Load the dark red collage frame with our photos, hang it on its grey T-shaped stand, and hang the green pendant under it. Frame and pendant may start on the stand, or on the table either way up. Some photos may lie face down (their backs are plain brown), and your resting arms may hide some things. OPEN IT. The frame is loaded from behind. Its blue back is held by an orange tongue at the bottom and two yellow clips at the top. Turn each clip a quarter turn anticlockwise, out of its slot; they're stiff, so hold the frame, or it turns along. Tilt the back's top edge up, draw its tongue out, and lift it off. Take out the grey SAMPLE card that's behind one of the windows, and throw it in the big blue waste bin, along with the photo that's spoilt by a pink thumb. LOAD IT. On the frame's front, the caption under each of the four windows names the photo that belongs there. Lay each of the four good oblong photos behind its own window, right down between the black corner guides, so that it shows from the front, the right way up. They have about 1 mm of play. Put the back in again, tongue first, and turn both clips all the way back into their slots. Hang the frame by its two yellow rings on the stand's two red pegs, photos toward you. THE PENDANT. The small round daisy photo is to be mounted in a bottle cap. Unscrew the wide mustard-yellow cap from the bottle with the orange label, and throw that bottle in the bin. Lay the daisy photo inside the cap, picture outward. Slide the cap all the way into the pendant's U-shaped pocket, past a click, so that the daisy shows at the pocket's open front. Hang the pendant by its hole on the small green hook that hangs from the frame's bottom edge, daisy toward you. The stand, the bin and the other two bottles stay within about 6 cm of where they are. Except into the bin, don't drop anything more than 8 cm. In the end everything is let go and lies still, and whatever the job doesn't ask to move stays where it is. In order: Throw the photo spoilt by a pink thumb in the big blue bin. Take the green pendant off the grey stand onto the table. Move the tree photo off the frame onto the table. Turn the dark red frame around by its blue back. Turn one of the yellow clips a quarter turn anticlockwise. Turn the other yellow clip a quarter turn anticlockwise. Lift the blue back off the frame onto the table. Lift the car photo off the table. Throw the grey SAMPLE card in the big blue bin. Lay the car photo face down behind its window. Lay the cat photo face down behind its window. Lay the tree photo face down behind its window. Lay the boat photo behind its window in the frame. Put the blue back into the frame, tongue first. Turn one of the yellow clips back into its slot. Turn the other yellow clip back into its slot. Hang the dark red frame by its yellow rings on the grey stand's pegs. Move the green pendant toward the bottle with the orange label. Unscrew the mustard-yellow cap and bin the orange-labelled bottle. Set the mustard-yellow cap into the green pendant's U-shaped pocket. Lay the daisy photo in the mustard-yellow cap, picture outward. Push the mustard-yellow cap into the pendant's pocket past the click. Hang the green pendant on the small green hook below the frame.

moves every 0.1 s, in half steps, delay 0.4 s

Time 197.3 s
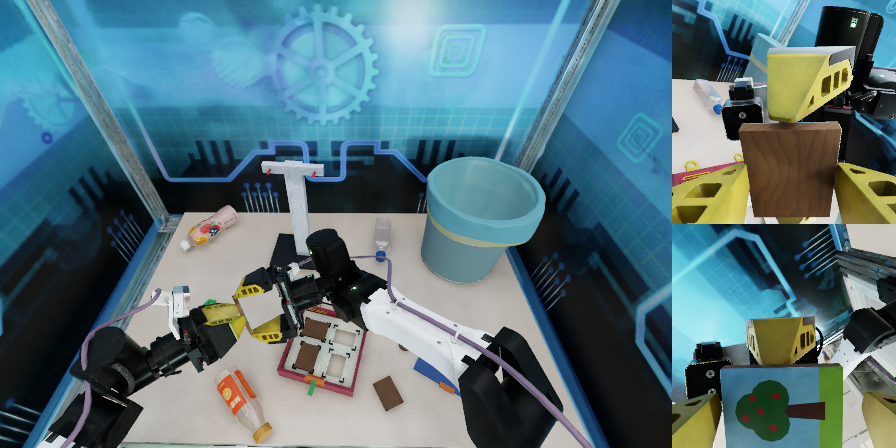C547 R458633318406517471529584454075 L459632320582501557549448430045

R563510505508494490500 L499526487488502514490
R582524493515488481500 L519542488480502523490
R575522476518484481500 L532548493477504526490
R578528462518478478500 L534554499477500531490
R586540455518476475500 L532566509476494536490
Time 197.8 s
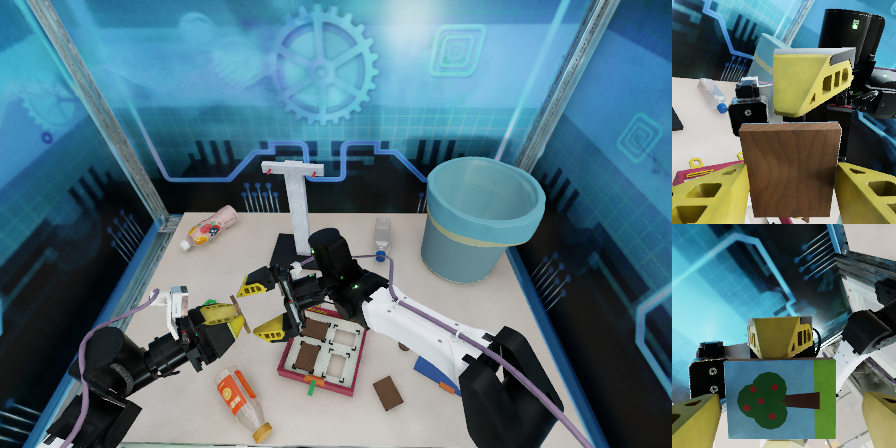C547 R462635321406519473530584454075 L457632320580502560551447433045

R581536459515478475500 L528562510478494536490
R584548462516480472500 L528560510478492536490
R587560462514480468500 L526558511480492537490
R578558467513482470500 L524550508484494533490
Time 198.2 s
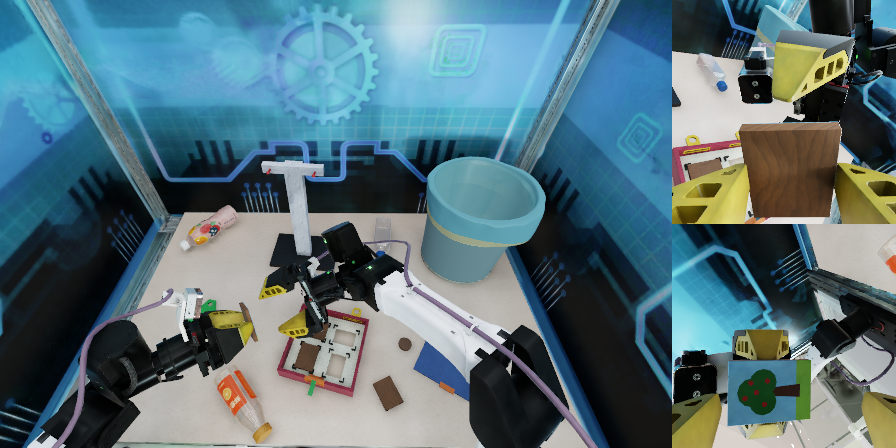C547 R470639321410531471540584464075 L463636318582516555554445436045

R582558469512482468500 L524550508483494535490
R585554469516480467500 L524554508481494536490
R578548470513482470500 L525544507483496532490
R581548470513482470500 L525548504481494533490
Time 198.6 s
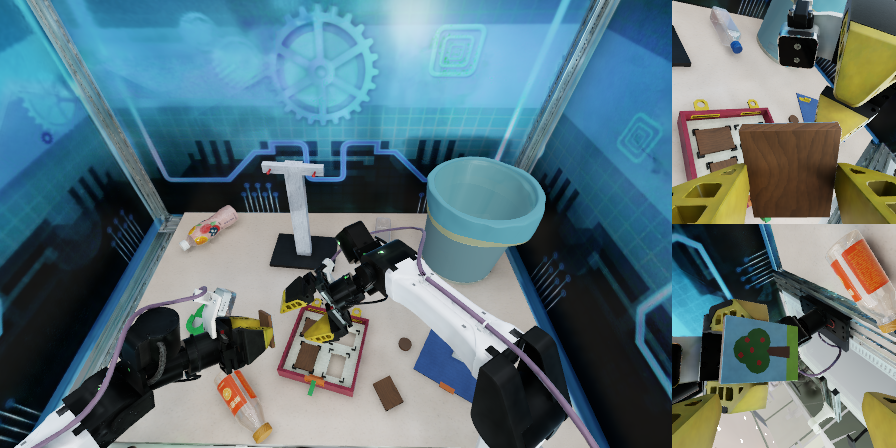C547 R481644319417545468553582478075 L469645319576537553564446445045

R587550468514482468500 L525554504477494534490
R582546466511484471500 L524548503479494530490
R588548461512482468495 L524552503477494531490
R593542457514482468495 L524556500474492534490
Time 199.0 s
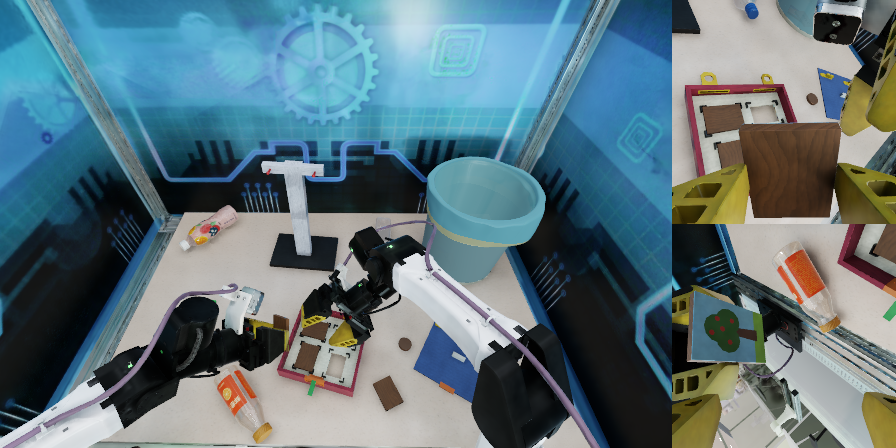C547 R491652317427560468565575491075 L474652320568554549573452451045

R584532456514484471500 L524550497476494530490
R589532458516484470500 L524556497474494531490
R591536458517482468500 L520560495471494534490
R586534460513484470500 L520554495474494531490
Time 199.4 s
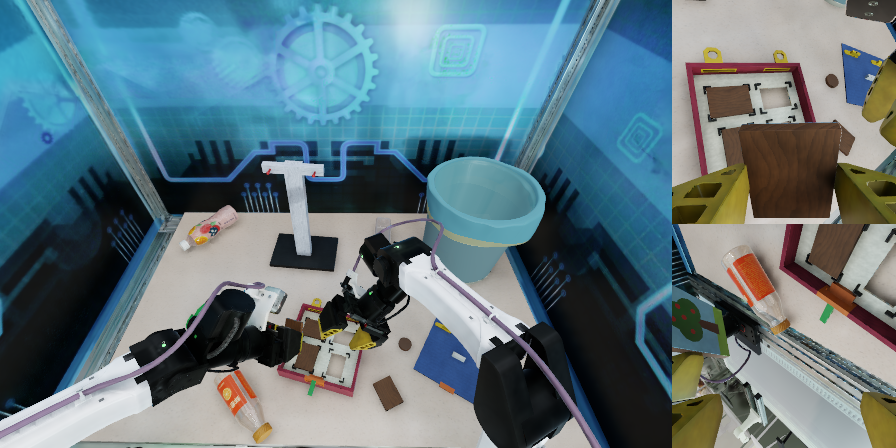C547 R503661317440574469577564505071 L481659321556571543581461457045

R588536461514484468500 L520558493471494534490
R591538464517484468500 L519562488471494537490
R584534465516486472500 L516558488473494535490
R584536473520484471500 L514562485471494537490
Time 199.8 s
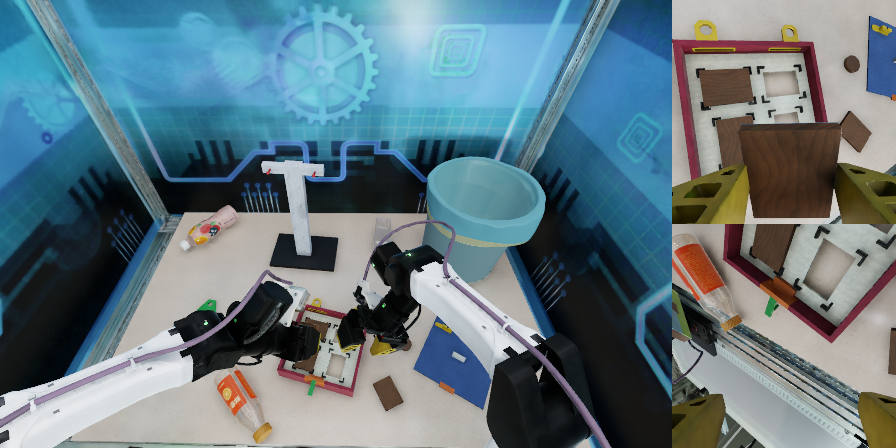C547 R513667315452583473583553516071 L486664323547581536586467462045

R585540477524482470500 L511564485468494539490
R578538478521484473500 L509560486471494537490
R582538480523484471500 L508564482470494541490
R584540483524484470500 L503568476467494544490
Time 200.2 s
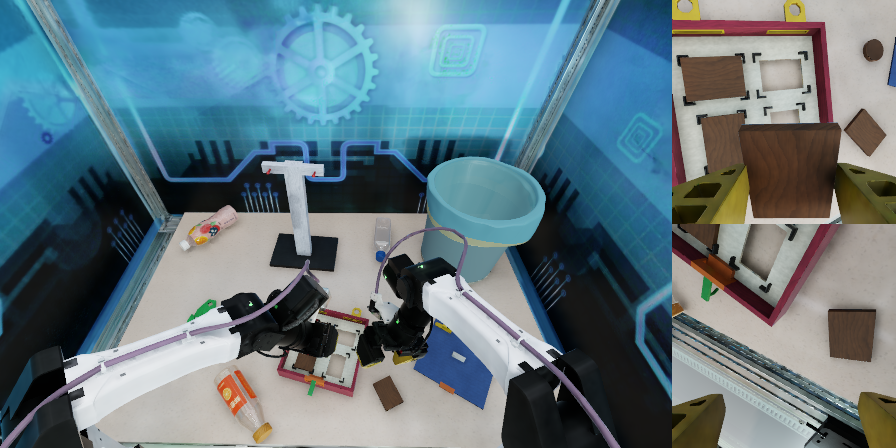C547 R525673311467592477589538527071 L493671324533591526591476467045

R580538481521486473500 L501562477470496541490
R576534483521486473500 L489564473473496535490
R567530488520486474500 L475560469476496533490
R563528486518488475500 L473554470479496527490
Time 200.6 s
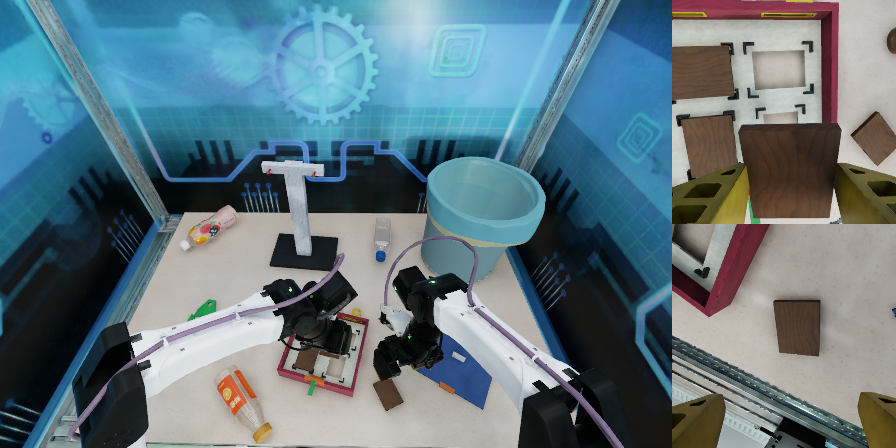C547 R534679309480597484590525536071 L499677326522596518594484471045

R556524487515490478500 L480550475483498523490
R549520488512492484500 L480544475485498519490
R533512489509494489500 L480542475486500518490
R523506490505498493500 L480542475489500515490
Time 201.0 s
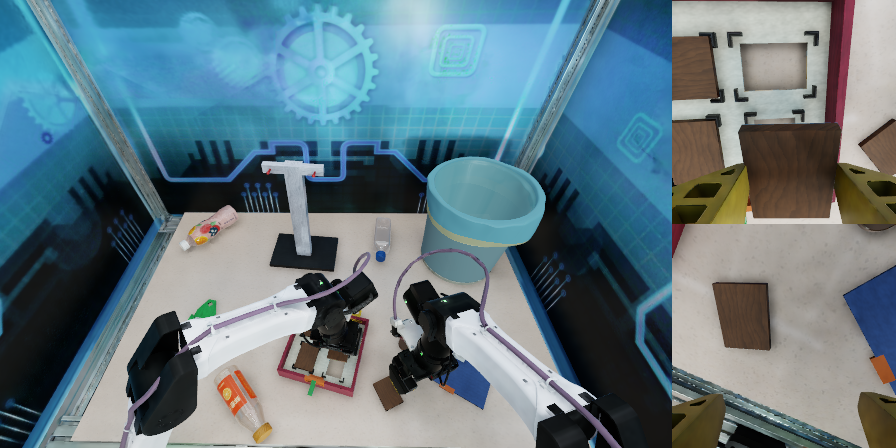C547 R544685307492599492589511544071 L503683326511599510596491474045

R516502488503498494500 L480544478489500515490
R514502485 L480548478489500515490
R514502482 L480552478489500515490
R514502482 L480556478491500514490
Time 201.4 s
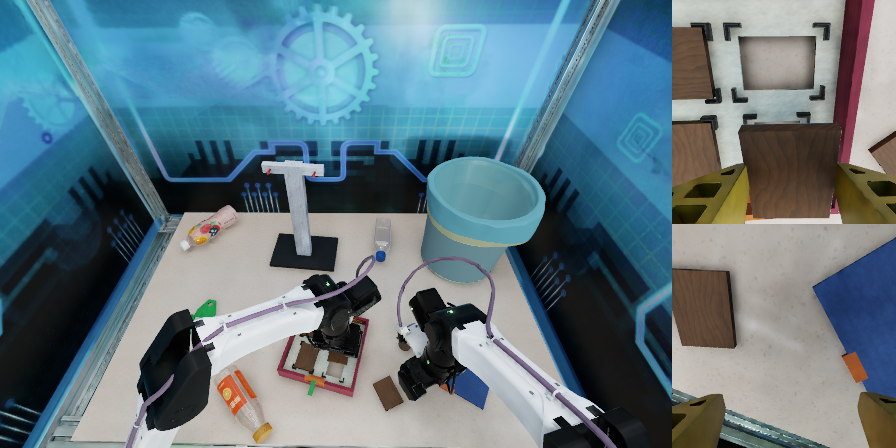C547 R549687308499600498588502548071 L503686326508599507597494475045

R511500485 L480554478491500514490
R508500488 L480550478491500514490
R505502490 L483544481491500511490
R503502492 L483542481491500511490
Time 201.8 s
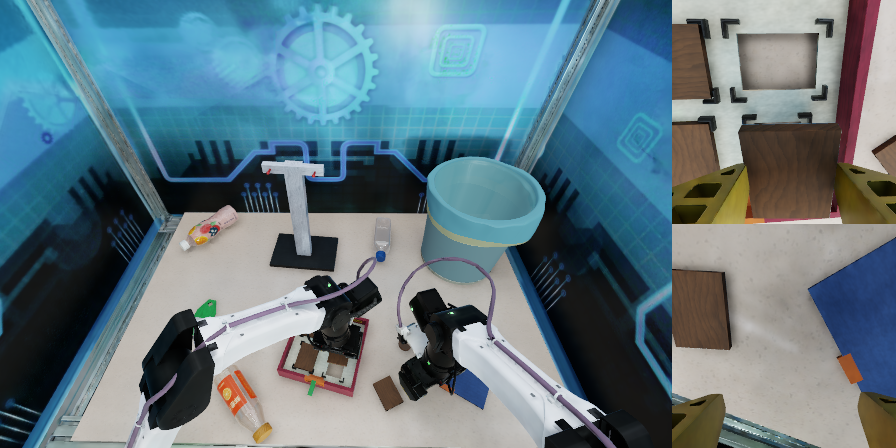C547 R550687308500600499587501548071 L502688325507600507597495474045

R502500493 L480542481492500512490
R500500494 L480542481491500514490
R500500494 L483536481491500511490
R500500494 L488522487494500508490
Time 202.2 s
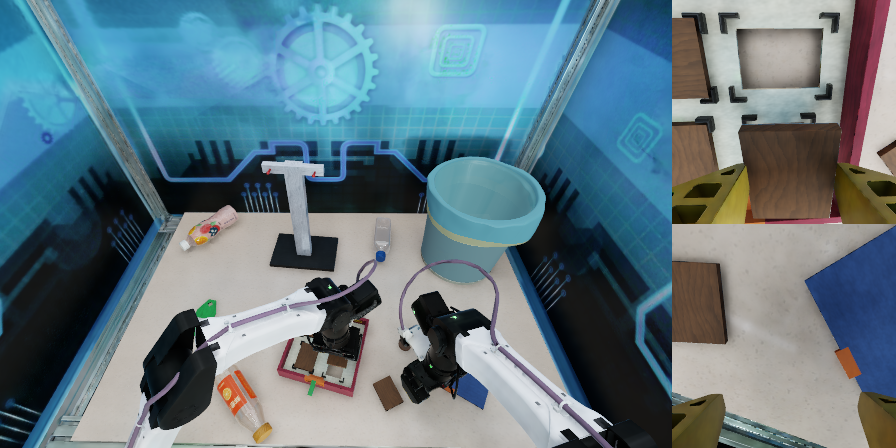C547 R550687307500600500588500548071 L502689325507600506597495474045

R500500494 L493506493
R502500496
hold
hold
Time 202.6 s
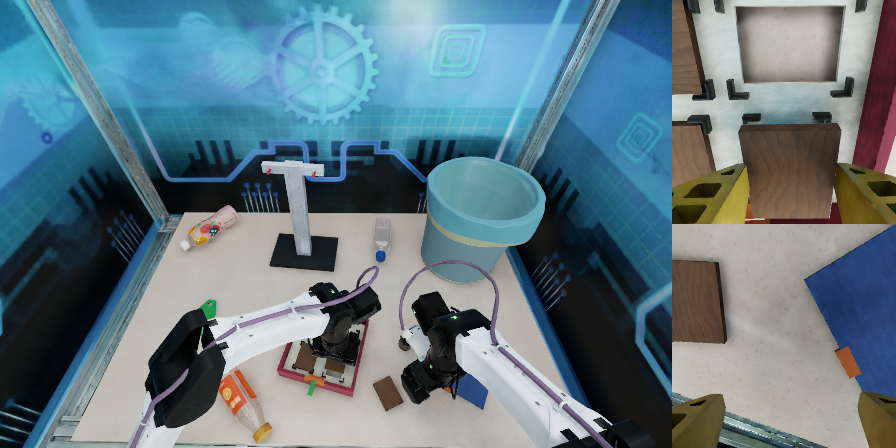C547 R551688307501600500588500548071 L500694323502600503597499474045

hold
hold
hold
hold
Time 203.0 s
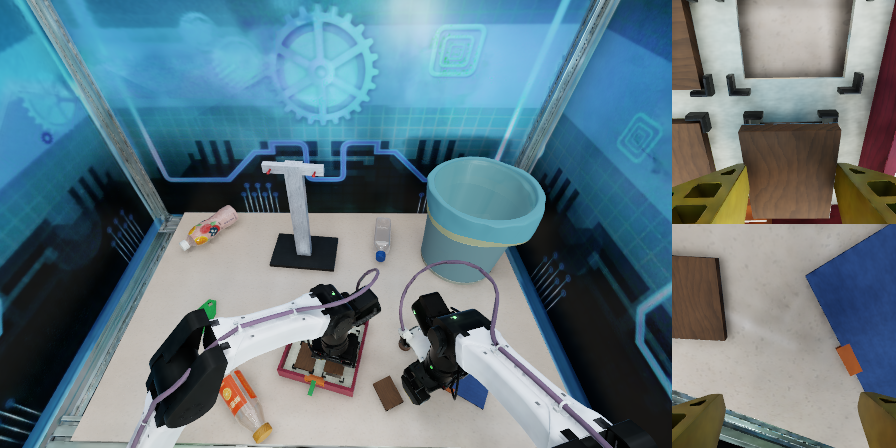C547 R551688306501600499588500548071 L500694323502600503597499474045

L501500499
L504502496501502501490
L504502496
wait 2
L498500504
L497504506
L498506504
L497510503500500503490
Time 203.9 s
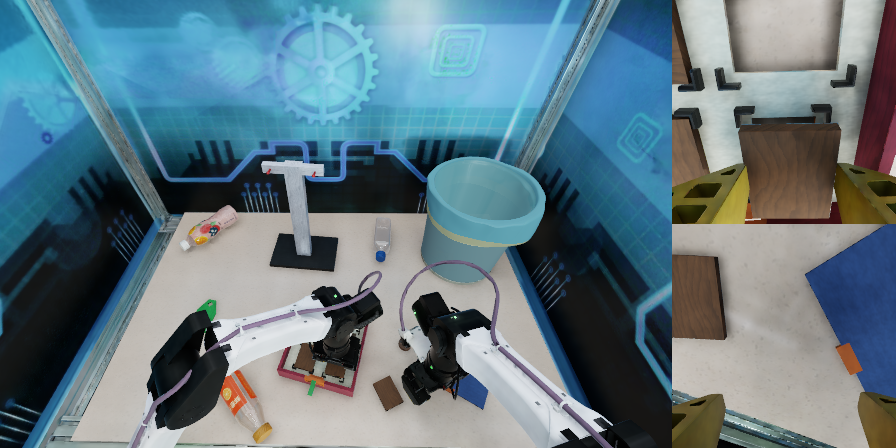C547 R551688306501600499588500548071 L501695322502600503596499473045

L497514503
L497514503
L497512503500500503490
L497512503
L496514501498500504490
L497510503
